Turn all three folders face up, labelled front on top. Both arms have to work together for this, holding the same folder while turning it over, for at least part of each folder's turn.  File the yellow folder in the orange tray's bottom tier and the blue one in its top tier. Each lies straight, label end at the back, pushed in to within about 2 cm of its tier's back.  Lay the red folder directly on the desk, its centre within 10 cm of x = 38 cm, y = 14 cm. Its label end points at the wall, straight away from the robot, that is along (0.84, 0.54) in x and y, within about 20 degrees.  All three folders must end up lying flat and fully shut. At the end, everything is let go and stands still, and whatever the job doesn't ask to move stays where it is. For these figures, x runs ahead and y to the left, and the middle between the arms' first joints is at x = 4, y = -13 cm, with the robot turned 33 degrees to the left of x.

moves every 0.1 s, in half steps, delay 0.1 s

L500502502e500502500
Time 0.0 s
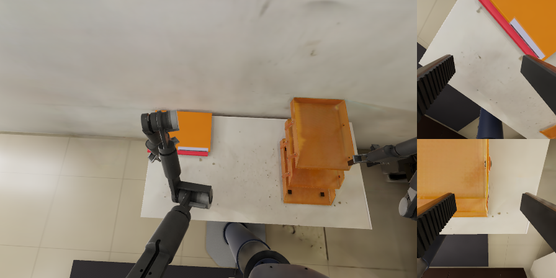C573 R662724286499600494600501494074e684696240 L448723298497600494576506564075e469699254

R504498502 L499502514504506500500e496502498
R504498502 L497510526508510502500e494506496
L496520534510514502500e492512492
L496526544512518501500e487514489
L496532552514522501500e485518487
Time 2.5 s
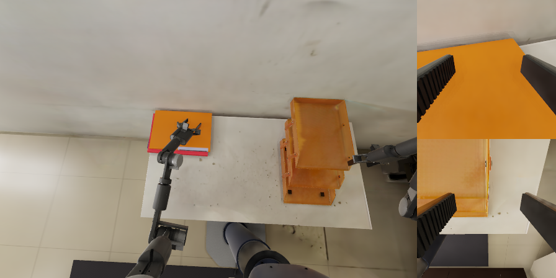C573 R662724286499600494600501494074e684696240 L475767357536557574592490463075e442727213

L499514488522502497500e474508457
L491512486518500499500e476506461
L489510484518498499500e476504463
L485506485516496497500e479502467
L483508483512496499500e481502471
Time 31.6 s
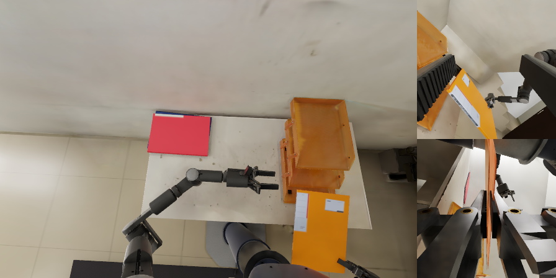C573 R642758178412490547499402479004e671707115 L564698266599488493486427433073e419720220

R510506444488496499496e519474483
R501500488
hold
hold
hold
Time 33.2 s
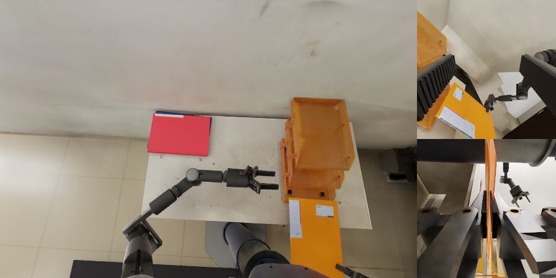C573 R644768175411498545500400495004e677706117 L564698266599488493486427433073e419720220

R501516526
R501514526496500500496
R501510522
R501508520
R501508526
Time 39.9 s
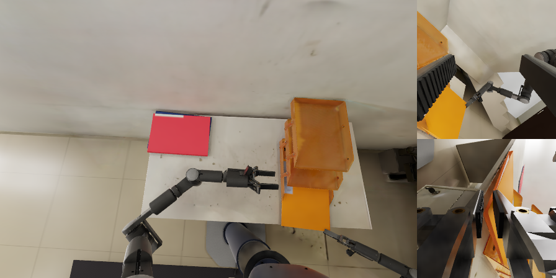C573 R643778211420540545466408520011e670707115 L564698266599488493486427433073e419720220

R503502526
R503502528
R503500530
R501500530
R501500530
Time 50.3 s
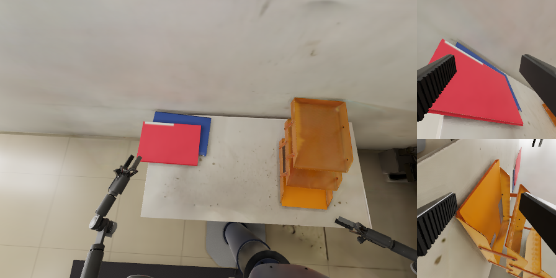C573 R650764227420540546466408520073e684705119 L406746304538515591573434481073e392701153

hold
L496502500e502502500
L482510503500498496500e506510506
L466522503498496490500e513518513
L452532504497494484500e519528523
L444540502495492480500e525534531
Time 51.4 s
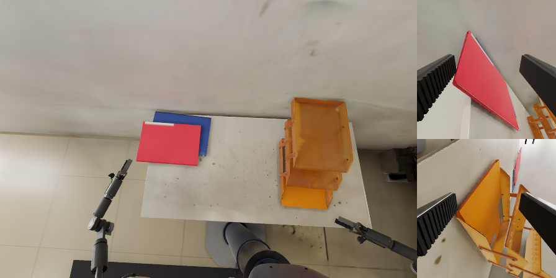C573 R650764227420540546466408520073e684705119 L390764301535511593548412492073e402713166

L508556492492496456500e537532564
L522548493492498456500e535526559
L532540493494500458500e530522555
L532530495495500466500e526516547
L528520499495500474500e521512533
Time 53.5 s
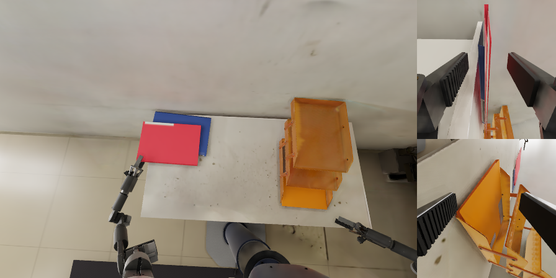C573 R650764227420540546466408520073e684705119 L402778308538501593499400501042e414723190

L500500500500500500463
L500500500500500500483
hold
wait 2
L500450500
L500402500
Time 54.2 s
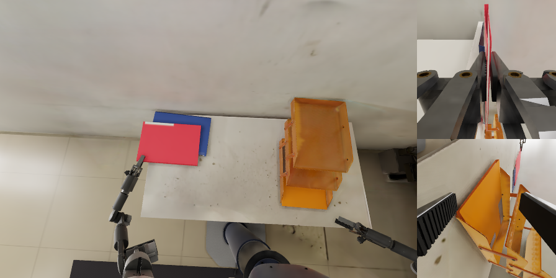C573 R650764227420540546466408520073e684705119 L402779308538501593500400501003e414723190

L502394492
L504404490
L521414483506500500497
L539418474512500499497
L557434465516498499497
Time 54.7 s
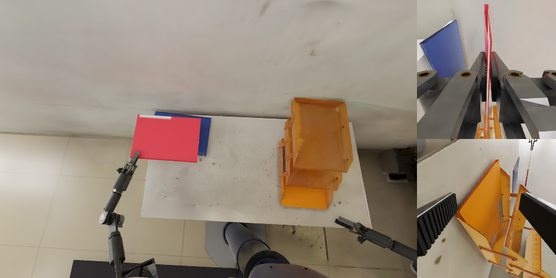C573 R650764227420540546466408520073e684705119 L403753308537499593500400499003e417722170

L566444461518496499497
L570448461518496497497
L572446459520498497497
L572446459520498497497
L570448461520496497497
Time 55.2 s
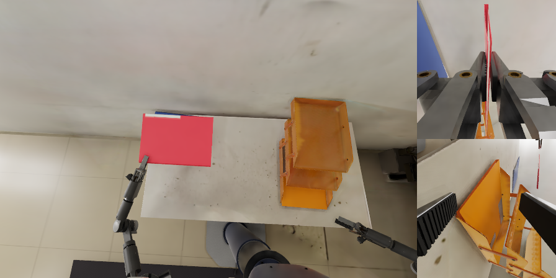C573 R650764227420540546466408520073e684705119 L421737299536484592501402482003e434725158

L572446461520498497497
L572448461520498495497
L541470478510498496497
L512492493
hold
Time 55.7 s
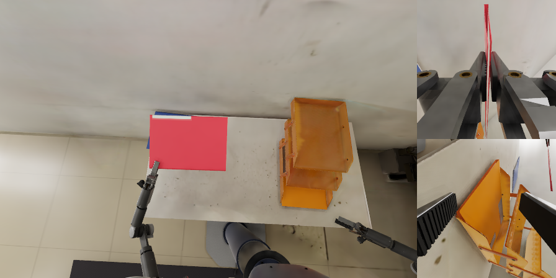C573 R650764227420540546466408520073e684705120 L437724290534469589499406467003e452725151

hold
hold
R505492528508502498500e498508508
R518472599526510493500e491530532
R536436683547522486500e481554563
R550392734563530483500e474570587
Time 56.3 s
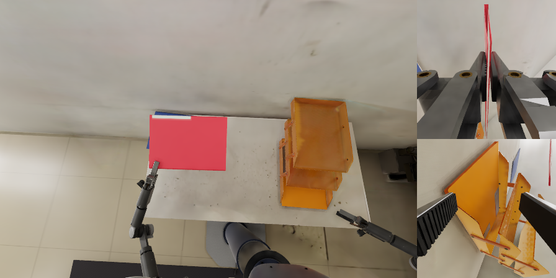C573 R654761241425537555462408510073e683709125 L437724290534469589499406467003e452725151

R563348749571534483500e471574609
R575314741571538485500e469570623
R573306699565536487500e473556619
R558332642550528492500e478538599
R538390582530518497500e485522565
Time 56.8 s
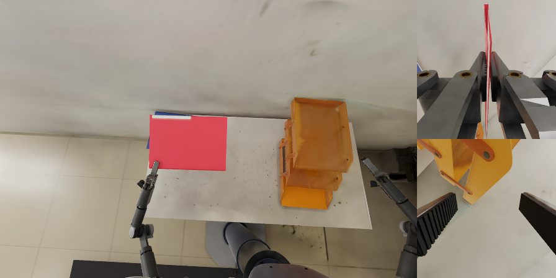C573 R671724295451506587446420475073e677724149 L437724290534469589499406467003e452725151

R515454531514508497500e493508528
R502490506
hold
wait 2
R489492521504500494500e503502516
R461466572515502477500e502508556
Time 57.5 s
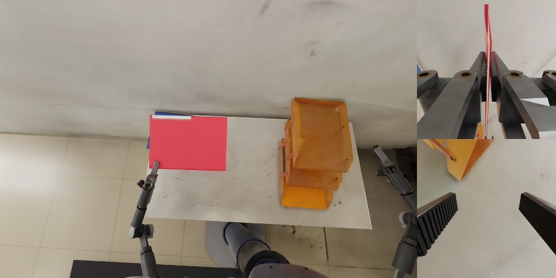C573 R675710306458494591442425468073e675727159 L437724290534469589499406467003e452725151

R427422623528506457500e499512604
R402374648542508444500e498508634
R396340639547510440500e500498642
R407342606544510448500e501488624
R437382561533506467500e502488582
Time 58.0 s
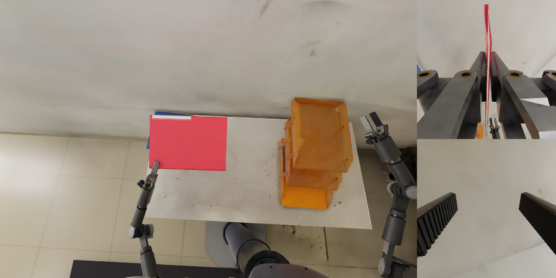C573 R658689335461487591416464459073e675728182 L437724290534469589499406467003e452725151

R473446521514502489500e500494536
R492488504
hold
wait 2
R482502507502500496500e496500504
R437506523507506480500e479502517
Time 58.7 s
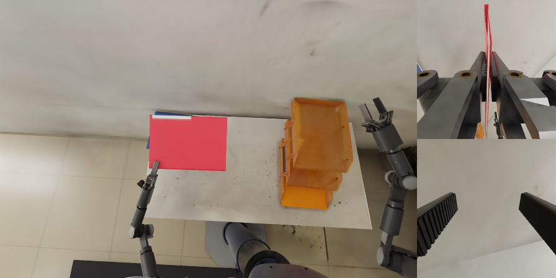C573 R650674342462480590411484458073e674727193 L437724290534469589499406467003e452725151

R381498535516510463500e459504532
R337478531526510455500e446502542
R321458518532508455500e442500545
R344446501530506463500e452498538
R394458493519504477500e469496525
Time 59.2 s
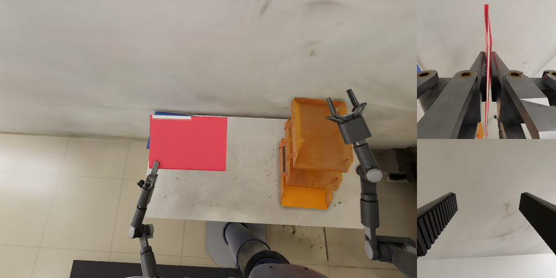C573 R616670349463475589408526469073e665727200 L437724290534469589499406467003e452725151

R454478494508500492500e486498511
R490494496
hold
hold
hold
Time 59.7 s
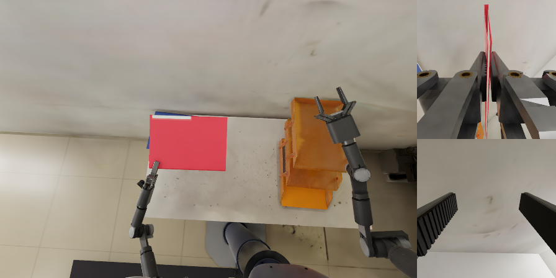C573 R606667348462473588410534471073e661727203 L437724290534469589499406467003e452725151

R486512501502502494500e502500498
R450546494503504480500e498502492
R401586480504506464500e491504484
R362608460510506450500e487506479
R341612435516500443500e485506477
R332604411520498443500e487506475
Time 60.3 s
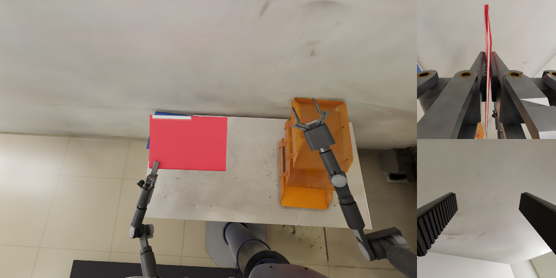C573 R585684342459478589425563480073e660728200 L437724290534469589499406467003e452725151

R345582399524496447500e485506477
R370564402520492461500e489504480
R419536433515494477500e495502488
R469514473506498492500e498500496
R494504494
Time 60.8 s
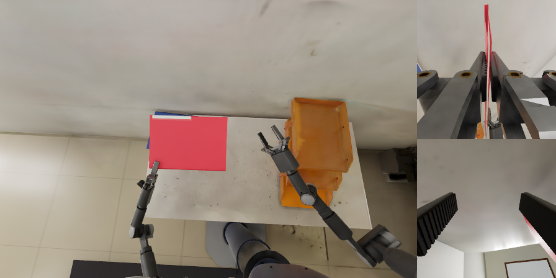C573 R555699322449480584452587492073e657728195 L437724290534469589499406467003e452725151

hold
hold
hold
R481518489504500492500e494500500
R434558457513500475500e484502499
R378596411526498457500e470502497
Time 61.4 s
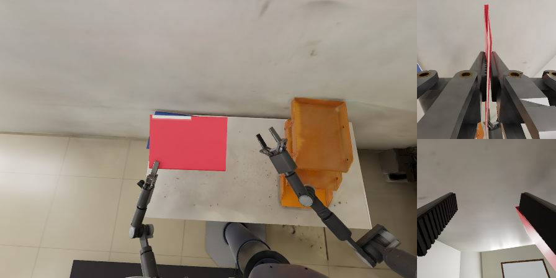C573 R551703320449480583457590496073e656728195 L437724290534469589499406467003e452725151

R342610361538492446500e462502498
R336600327546486446500e462500500
R362576332544482456500e468500501
R415544382531486475500e478500501
R466518451512494491500e490500500
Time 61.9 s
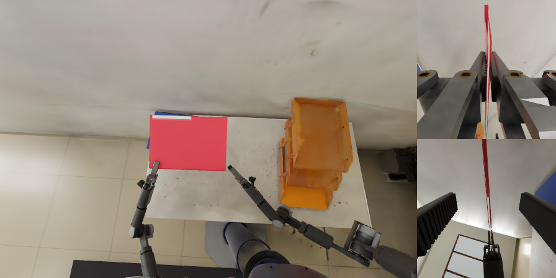C573 R517726284433477571498596529073e649729195 L437724290534469589499406467003e452725151

R492504490
hold
hold
hold
R492498508500500500472
R483494515500502500472
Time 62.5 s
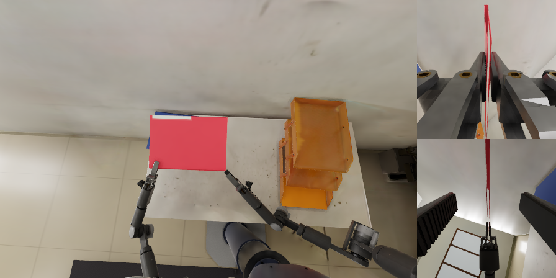C573 R514727280432476569499595532069e647729195 L437724290534469589499406467003e452725151

R479492519500502500479
R479492519
R481490521
R481490519 Le486498495
R479490519 Le484498493
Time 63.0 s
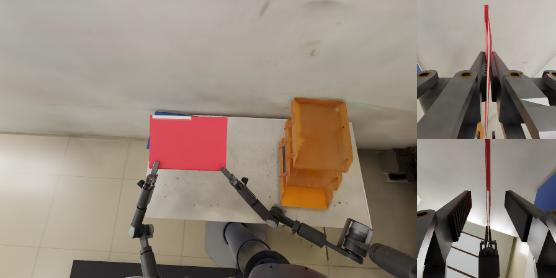C573 R509725285432476569500595532042e642728198 L437724290533469589499406467003e452725151

R485492515
R492494508500500500460
R498500502500500500460
R500500500500500500469
R500500500500500500489
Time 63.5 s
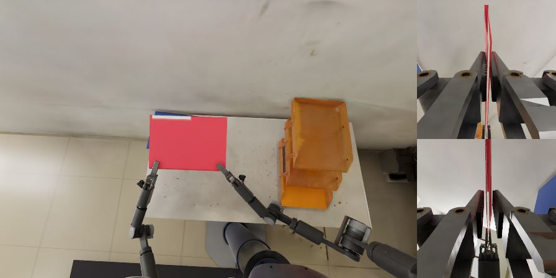C573 R506724287432476569500595532007e639727200 L437724290533469589499406467003e451725150

hold
hold
hold
R510482498506502500497 L510482500508506502497
R522464495514502499497 L520464501514512503497
R536446492520504501497 L532444505520518507497
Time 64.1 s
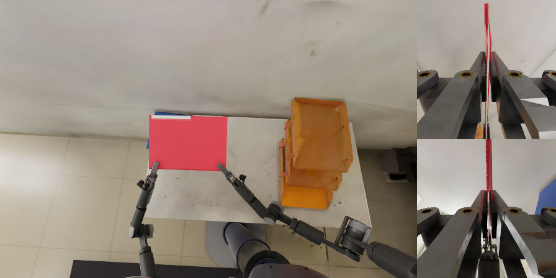C573 R507722287432474569500593535003e640727199 L438722289536466587498407464003e449725151

R542432490524506501497 L542430502524522509497
R544428488526506499497 L544424504528524509497
R544430488528506499497 L542426504528524509497
R544432490528506499497 L540430506529522511497
R542436492528506497497 L540430506530522511497
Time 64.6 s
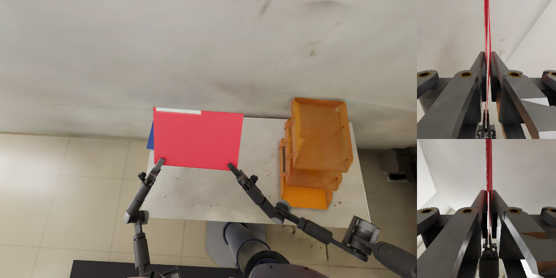C573 R518704284436458565503582557003e648727200 L449704290555450567495418443003e439728163

R540438492528506497497 L538432506530522511497
R538438492528506499497 L538434508531522513497
R536440492528506497497 L536436508531522513497
R534442493528508497497 L534438508531520513497
R534444493528508497497 L534440508531518513497
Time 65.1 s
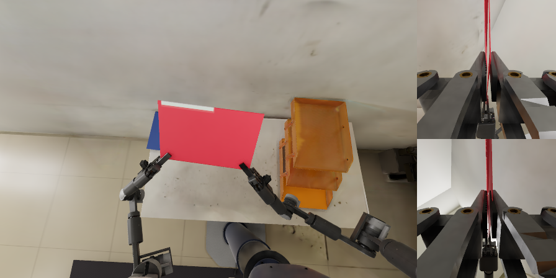C573 R527689282438445556509567574003e655726204 L458688291570442542490433426003e429728181

R532448493526506497497 L530444509531518513497
R532450493528506495497 L530444511533518513497
R530452495528506495497 L529446511533516513497
R526454495528506495497 L527448511533516515497
R526454495528508495497 L527450511533516515497
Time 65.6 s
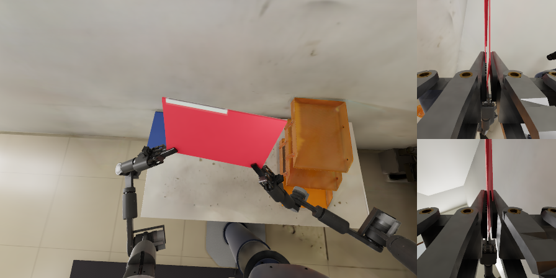C573 R536673279439433543517542589003e662723210 L467673293582444510482458411003e421722207

R524458495528508495497 L527452513533514515497
R524460495528506495497 L525454511533514515497
R522462497528506495497 L523456513535512512497
R520464497528508493497 L523458513535512512497
R518466497528508493497 L519460513535510512497
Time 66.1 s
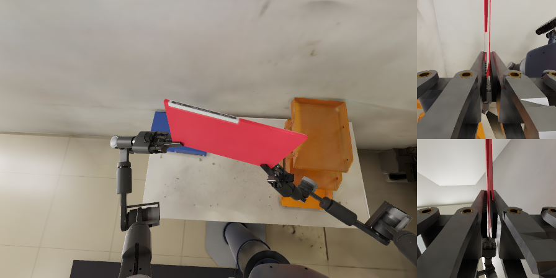C573 R542663277438427529525516595003e668718217 L474662295588455484474483405003e416710231

R516468497530508493497 L519462511535510514497
R514472497528506493497 L517464513535508512497
R514474497528506493497 L517466513537506512497
R512474497528508491497 L515470513537506512497
R510478498528508491497 L513470515536506510497
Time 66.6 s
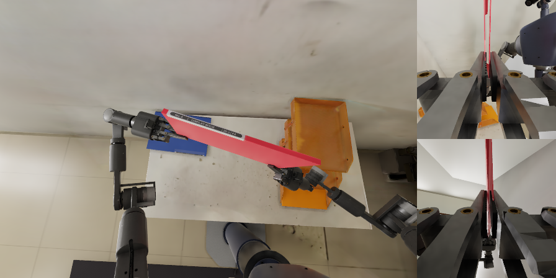C573 R545655275434426514532489594003e673713225 L479654298590475465467511406003e415693251

R508480498530508491497 L513474515536504510497
R506482500528508491497 L511476514536502510497
R504484500528508489497 L509482514536502510497
R504488498530508489497 L507484516536500508497
R502490500530508489497 L505486516536500506497
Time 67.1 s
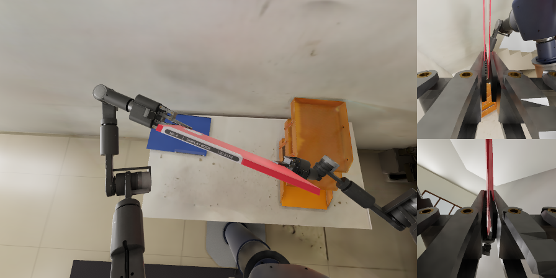C573 R546652274429430501537464586003e677707231 L481650302591495458463536414003e415677261

R500492500530508489497 L503490514536498506497
R498496500530510489497 L503494516536496506497
R496498500528510489497 L501498516538496504497
R494502500529508487497 L499502518538496504497
R492504500529508487497 L497504518536494502497
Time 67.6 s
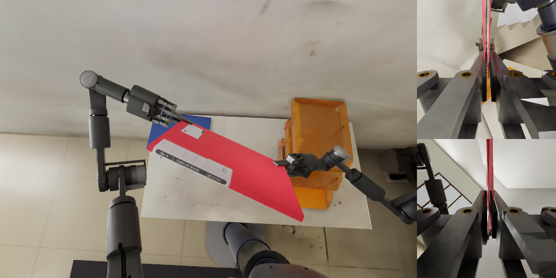C573 R545651273421440488538437567003e681699238 L482648306592515463462563433003e413667265

R488508501529510487497 L495508518536492500497
R488510501527510487497 L493512518536492498497
R486514501527510485497 L491516518536492496497
R482516501529510485497 L491518518536490496497
R484516501523508487497 L491518514528492497497
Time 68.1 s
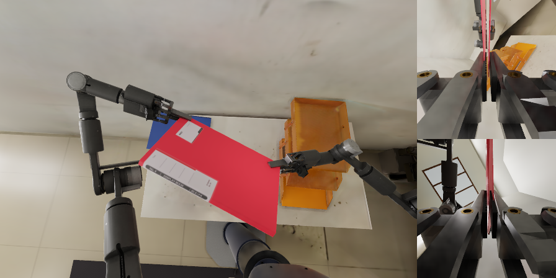C573 R542654273412455482533417544003e684691242 L480650311594525477467583456003e409669262

R486514501518506489497 L491518512522494495497
R492510498514504493497 L494512510516496497497
R494506500510502496497 L496510506510496498497
R496502500 L498504502506498498521
L498504500500500500521
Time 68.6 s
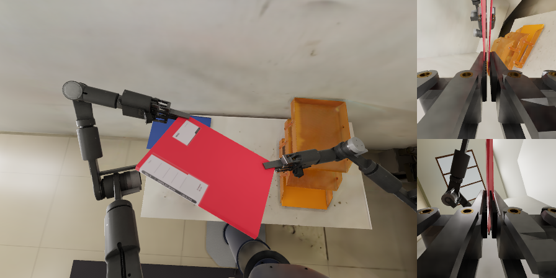C573 R539658273408465480528409531004e686687245 L479653314596525486471590468004e407674259

L500502500500500500518
hold
hold
hold
hold
L488496503500500500513
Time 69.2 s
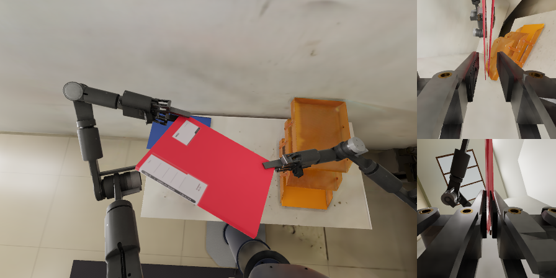C573 R539658273408465480528409531004e686687245 L479654314596525486471590468022e407674258

L478494503500500500513
L472492505500500500510
L472492505
L472490505
L474490505
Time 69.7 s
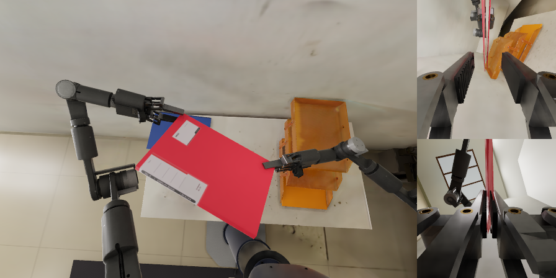C573 R539658273408465480528409531004e686687245 L473653315596525485471590468034e405671259

L476492505
L476492503
L484496503
R500498500e504488506 L488492503500500500540
R500496500e504486506 L488490501500500500540
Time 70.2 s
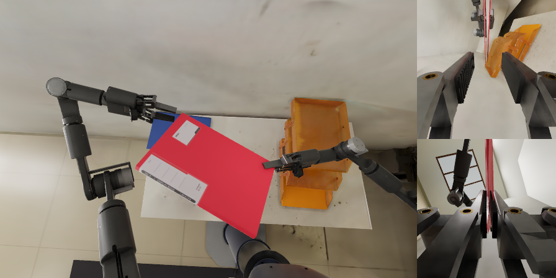C573 R539658273408465480528409531004e686686245 L468651316596525485471590468040e403667259

R500496502 L488488501500500500529
R500496502 L488490501500500500510
R500496500 L490492500
R500496500 L490492500
R500496500 L492492500
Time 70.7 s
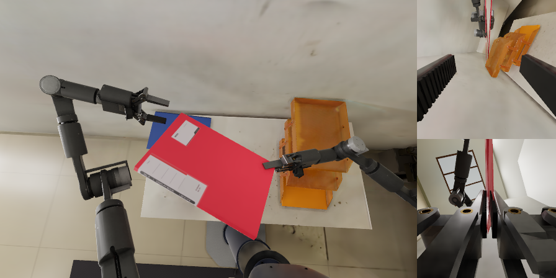C573 R539657273408465480528409531004e686685246 L465649316596525485471590468073e402664259

R502496500 L492494502
R502496500 L492494502e488490495
L494494500e488490495
R500496500 L494498500
L494496500
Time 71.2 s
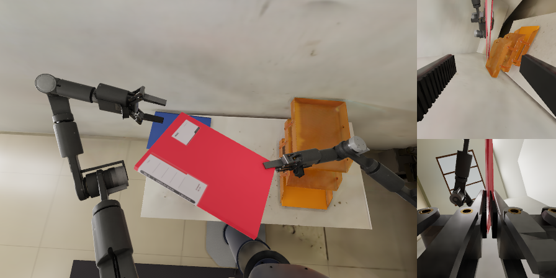C573 R539656273408465480528409531004e686684246 L463647316596525485471590468073e400661259

L496496500
R500498500 L496496500
L496496500
L496498500
R500498500e502488506 L496498500
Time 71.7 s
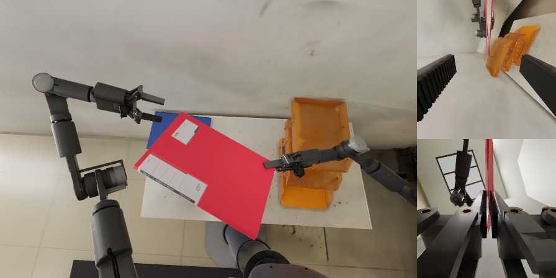C573 R539656273408465480528409531004e686684246 L462646316596525485471590468073e400660259

Re502488506 L496496500
L496496500
R500498502 L496496500
L496496500
R500498500 L496498500
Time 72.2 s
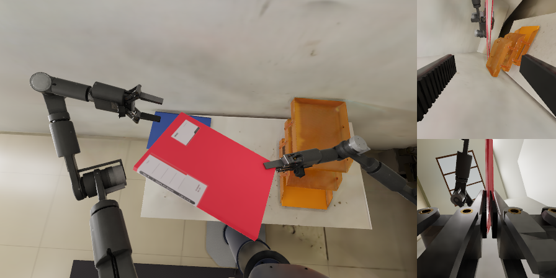C573 R539655272409465480528409531004e687683247 L461646316596525485471590468073e399659259

L496498500
hold
hold
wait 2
Re500504498
R500508500500502504496e498516492
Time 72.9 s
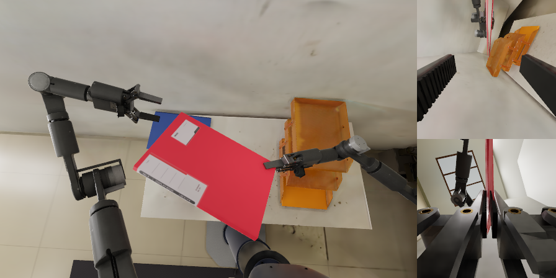C573 R539655272409465480528409531004e687682247 L461645316596525485471590468073e399659259

R500518500500506508496e493532482
R502530502498510510496e493550470
R504538502499512512496e488562458
R504550502499514512496e486574447
R506558500499518514496e483580435
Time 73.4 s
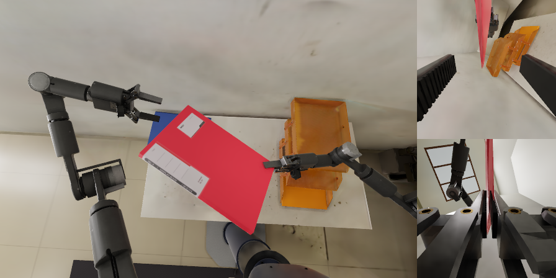C573 R540662274410458488538411527004e685694239 L461645316596525485471590468073e399659259

R510568500497524514496e482584419
R512580497495528514496e480588403
R516590495497532512496e475586389
R520600491494534508496e474582375
R523610483492536506496e474572363
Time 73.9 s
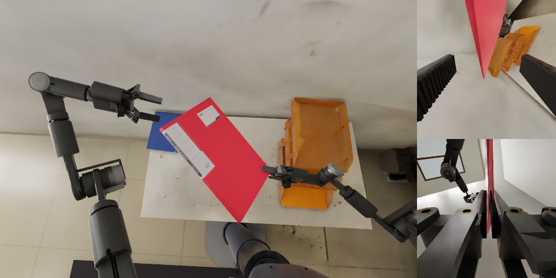C573 R543681274415448510553416514004e680714216 L461645316596525485471590468073e399659259

R527620475492538502496e472562353
R531628467490540496496e473548343
R534632458490542492496e473534337
R536636444487540489496e473518335
R539636434485538485496e473502335
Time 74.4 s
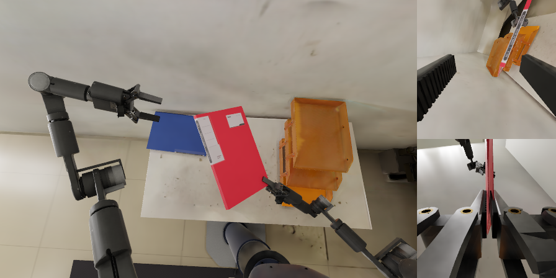C573 R551712267424451543552415496004e673726179 L461645316596525485471590468073e399659259

R541634420485536479496e475486339
R542630412487534475496e475472345
R542622404487530475496e476462355
R542612398485526475496e478452367
R540598398485522473496e481446381
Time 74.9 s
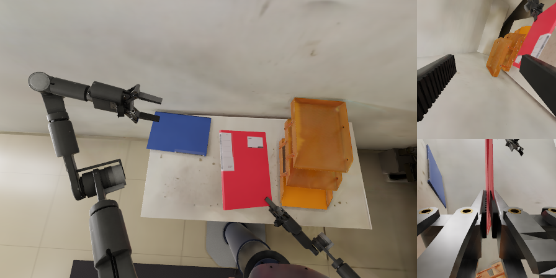C573 R562744247434472569530405490004e667722141 L461645316596525485471590468073e399659259

R537588396485518473496e483444393
R534574402487514475496e484444411
R528558413489510478496e487450429
R523544427491508482496e490458444
R516530447493506488496e492470462
